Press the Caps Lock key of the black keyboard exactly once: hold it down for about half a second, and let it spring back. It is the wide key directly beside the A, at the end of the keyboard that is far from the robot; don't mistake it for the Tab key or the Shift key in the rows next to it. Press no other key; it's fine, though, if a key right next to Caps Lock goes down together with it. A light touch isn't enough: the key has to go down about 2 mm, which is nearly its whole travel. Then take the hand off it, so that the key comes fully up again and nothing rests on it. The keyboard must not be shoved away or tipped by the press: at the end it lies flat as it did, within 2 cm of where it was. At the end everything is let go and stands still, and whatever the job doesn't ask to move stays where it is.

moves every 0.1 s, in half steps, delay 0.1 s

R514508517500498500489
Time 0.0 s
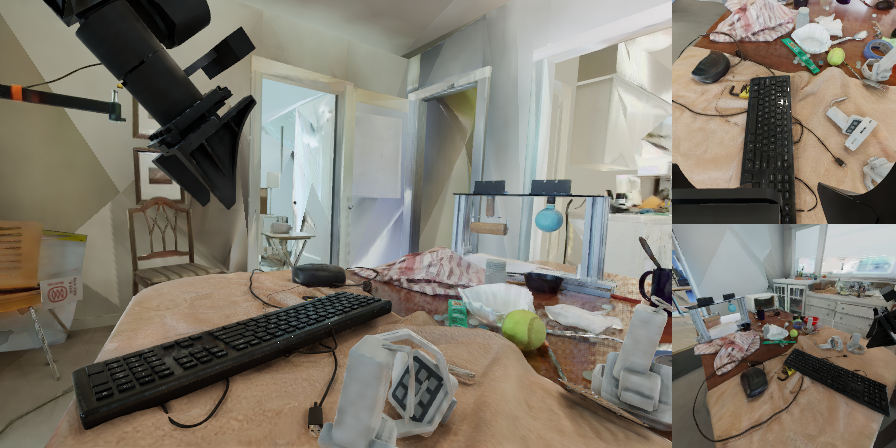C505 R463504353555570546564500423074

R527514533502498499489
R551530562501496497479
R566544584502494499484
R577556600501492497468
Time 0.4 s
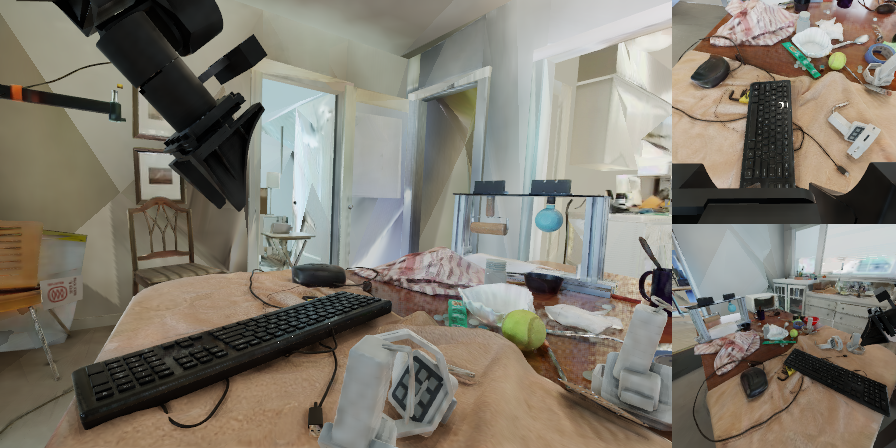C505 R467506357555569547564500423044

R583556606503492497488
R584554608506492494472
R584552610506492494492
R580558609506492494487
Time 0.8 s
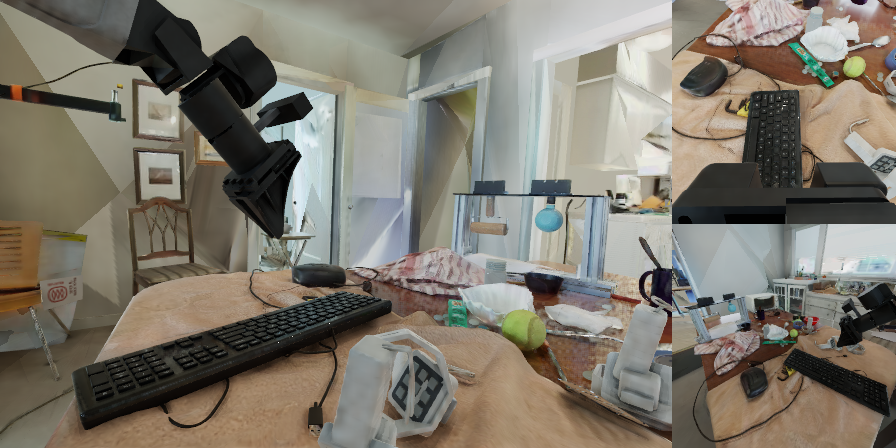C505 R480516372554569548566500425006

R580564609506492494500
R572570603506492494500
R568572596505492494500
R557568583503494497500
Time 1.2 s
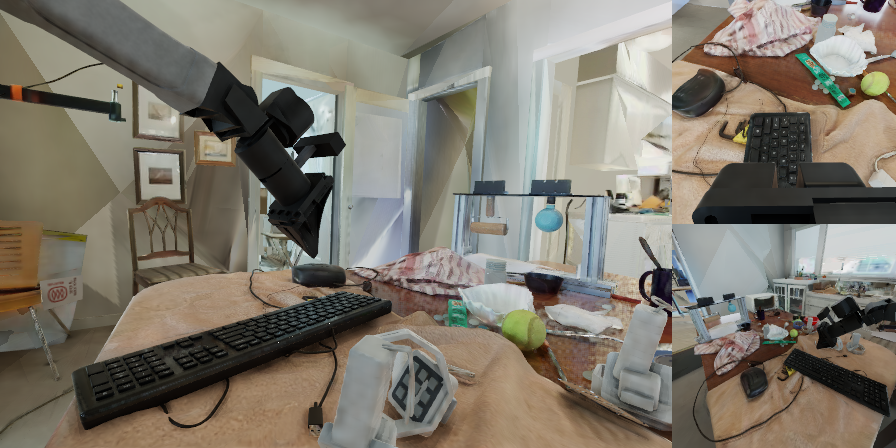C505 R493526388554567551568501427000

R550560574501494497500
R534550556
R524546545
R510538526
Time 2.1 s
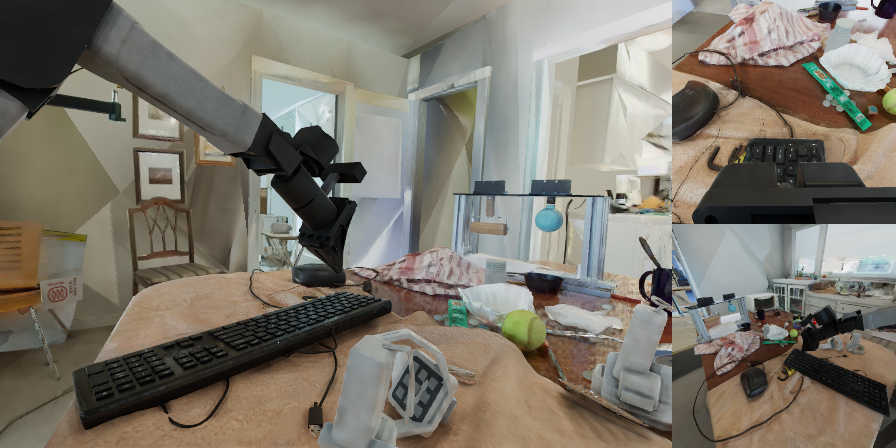C505 R502533400555564554569501428000

R495528506495496504500
R495520504
R494510500
R496502499
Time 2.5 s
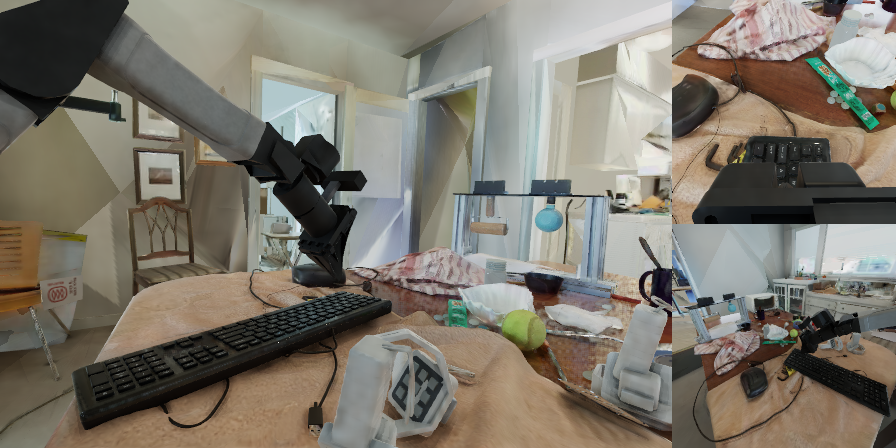C505 R502537401554565554570501429000

hold
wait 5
R515506516
R532510536
R542520548
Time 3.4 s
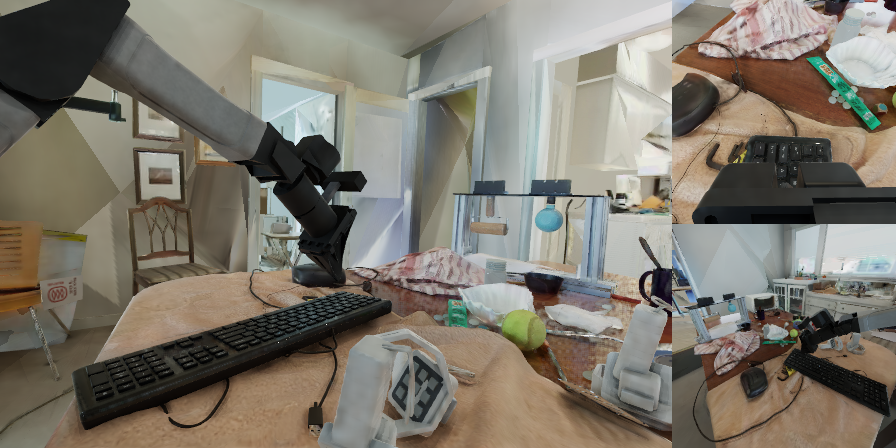C505 R503537403553565554571501429000

R534538542
R517552520
R506556506495500504500
R502546499
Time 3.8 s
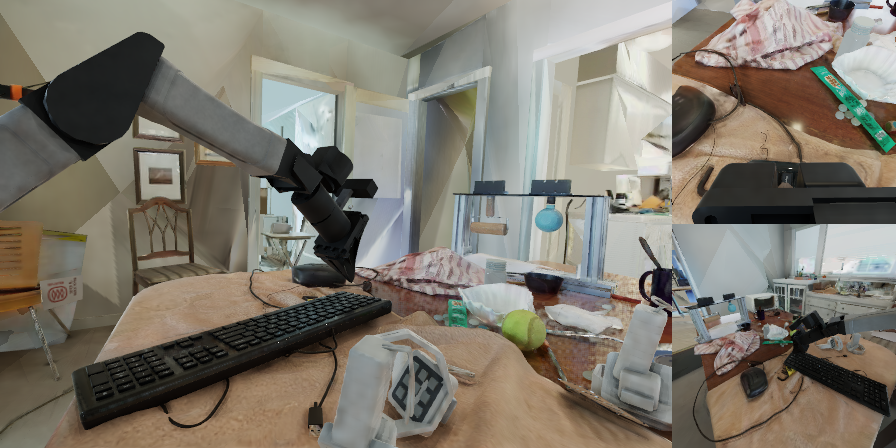C505 R509541410553565555571501430000

R504536499
R501536497
R498542494
R495548491
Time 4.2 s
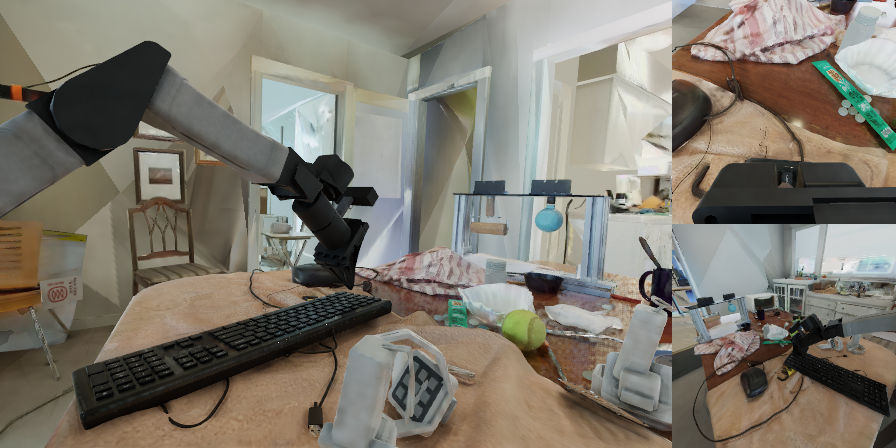C505 R509544410553565554571500430000

R497542490
R498534494
R497536490
R497538490
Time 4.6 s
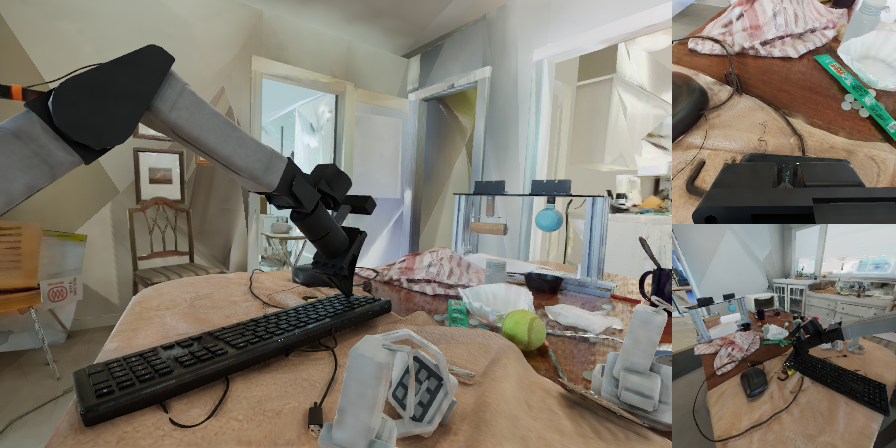C505 R508547409553565554571500430000

R495538491
R500500494
R503462497
R500428494
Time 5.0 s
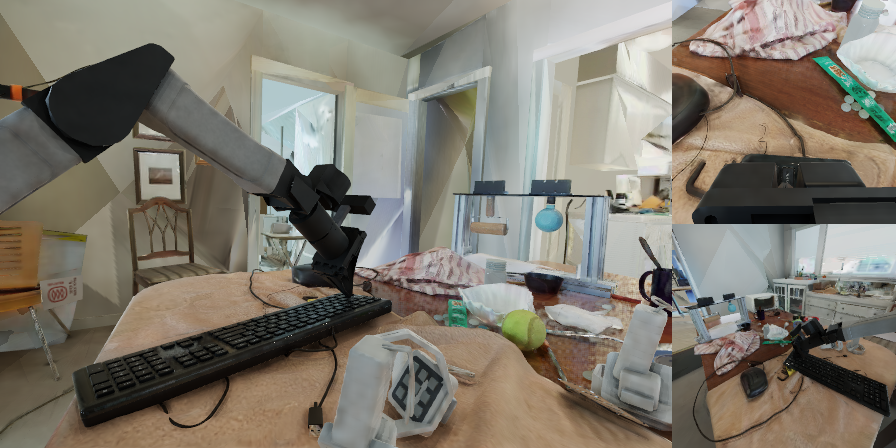C505 R508546409553564555571500430000

R500404492
R479406473497502503525
R458408452495502506525
R439406433497502503540
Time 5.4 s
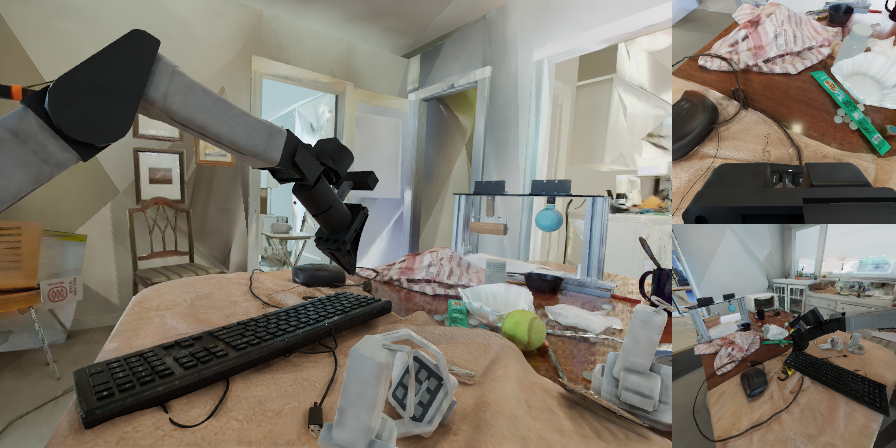C505 R508535409553565554571500430015

R430400423500502500525
R436412428501502497540
R448428441503502497524
R464454459501502497512
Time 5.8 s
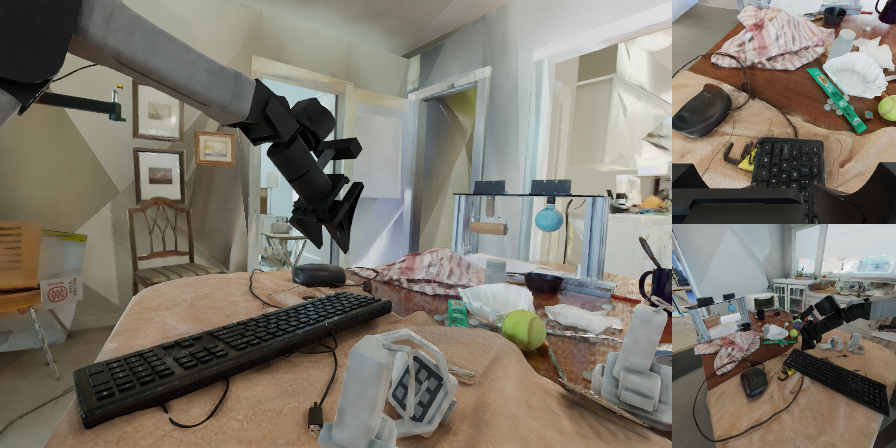C505 R498522399552566554571500430069

R473476468
R485490478
R488494483
R491490486
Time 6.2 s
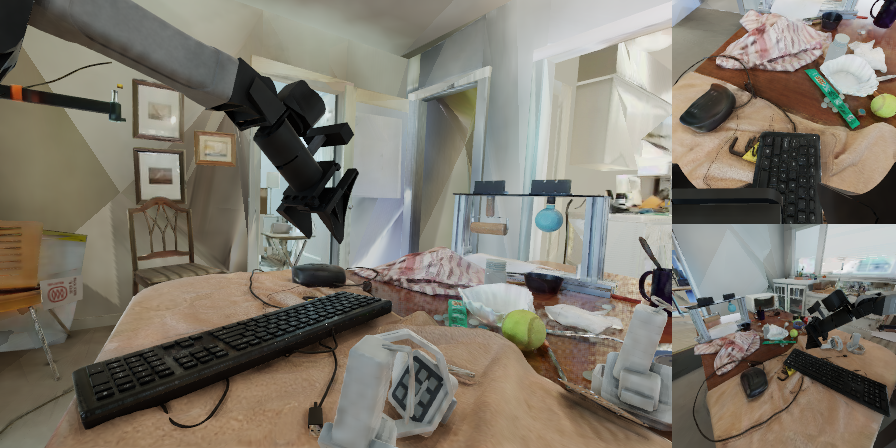C505 R495519396552566554571500430073

R492486488
R494486487
R494486487
R495484491
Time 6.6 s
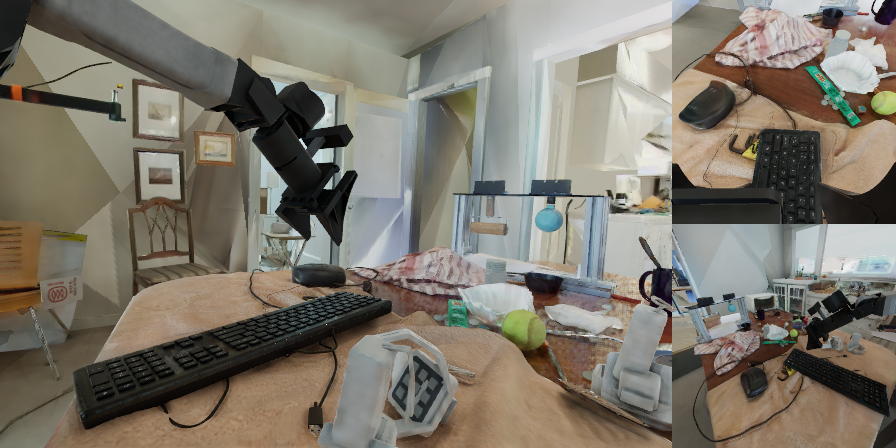C505 R494519395552567553571500430073

R499484496
R501490497
hold
R502504499
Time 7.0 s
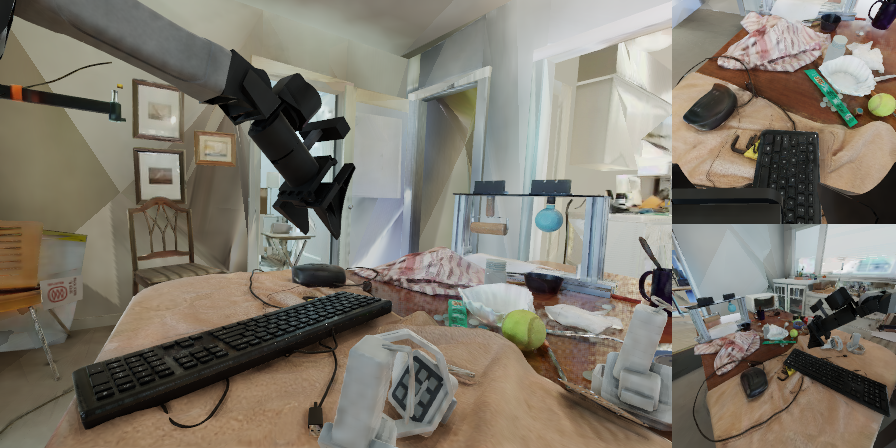C505 R494516395553565554571500430073

R502506499
R502506499
R502504499
R502504499
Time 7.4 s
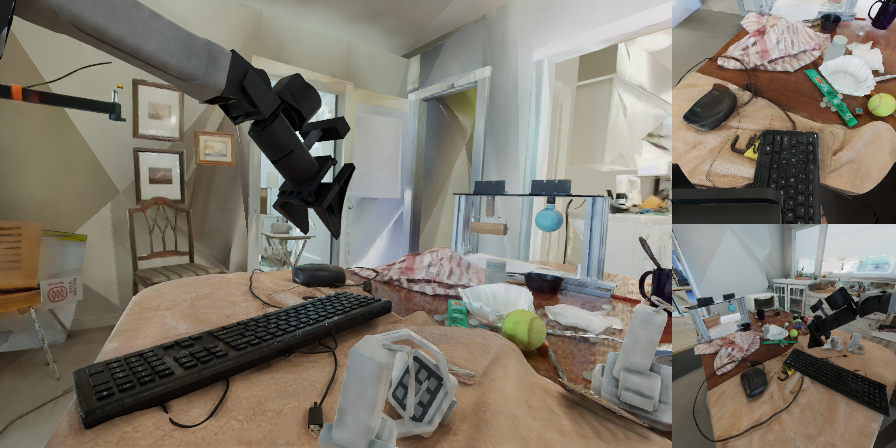C505 R494516395553565554571500430073

R502504499
R502504499
hold
R500504500
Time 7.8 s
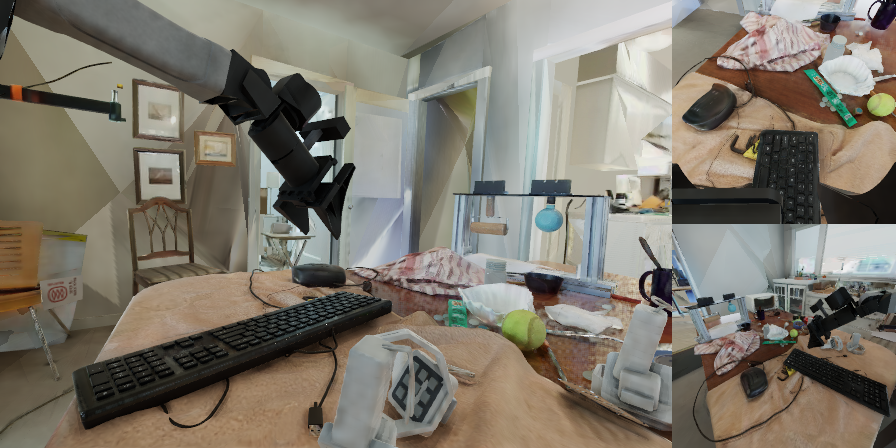C505 R494516395553565554571500430073

hold
R500504500
hold
hold
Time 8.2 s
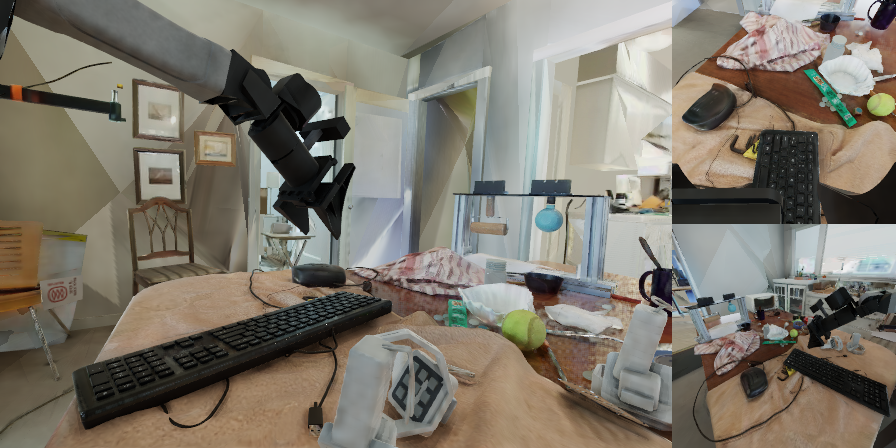C505 R494517395553565554571500430073

hold
hold
hold
hold
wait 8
done
